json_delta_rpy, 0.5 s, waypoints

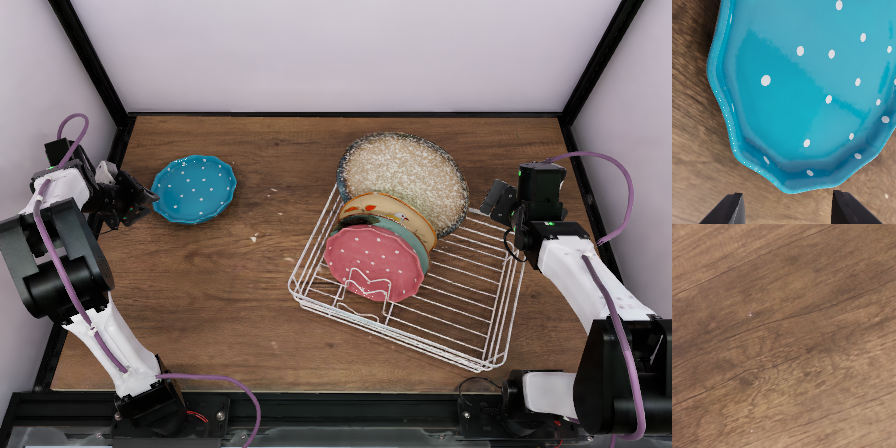R 365 -340 158, 72 -22 -66, -40 -90 -15, 88. L 406 403 100, 48 -36 -80, 53 -61 59, 29. Camera -178 7 935, 54 1 -84, 0 -100 -1

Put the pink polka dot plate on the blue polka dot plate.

{"right": {"position": {"x": 0.1, "y": 0.0, "z": 0.2}}, "left": {"position": {"x": -41.5, "y": -113.6, "z": 45.8}, "rotation": {"roll": 23.9, "pitch": -11.4, "yaw": -35.7}, "grip": 0.35}}
